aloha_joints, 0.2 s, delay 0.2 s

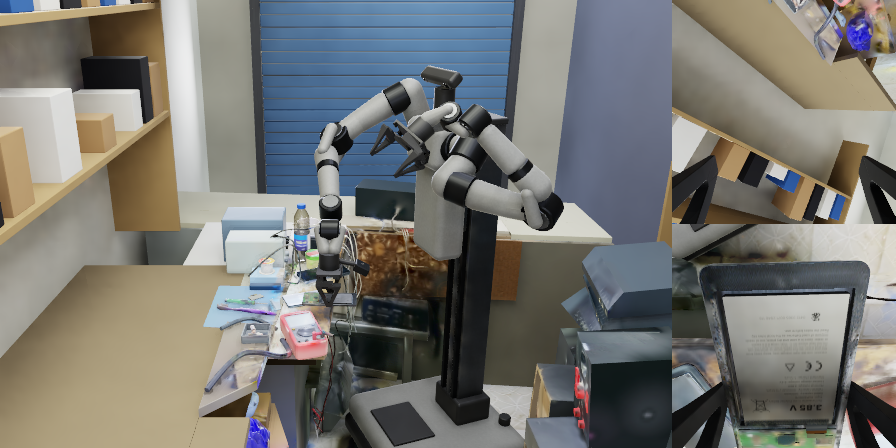R joints -63 2 -91 -76 -20 6 -63, 377 114 61, 0 0 -100, 40 91 0, 74. L joints 44 70 125 -142 28 -37 -87, 280 250 469, 78 -2 -63, -31 85 -42, 89. Camera 920 1636 866, -33 -88 -34, -94 35 0
[0.769, 1.215, 2.186, -2.478, 0.493, -0.654, -1.524, 0.99, -1.107, 0.035, -1.584, -1.333, -0.354, 0.111, -1.095, 0.82]

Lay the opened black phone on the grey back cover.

[0.769, 1.215, 2.186, -2.478, 0.493, -0.654, -1.524, 0.99, -1.154, 0.151, -1.604, -1.327, -0.429, -0.158, -1.021, 0.58]
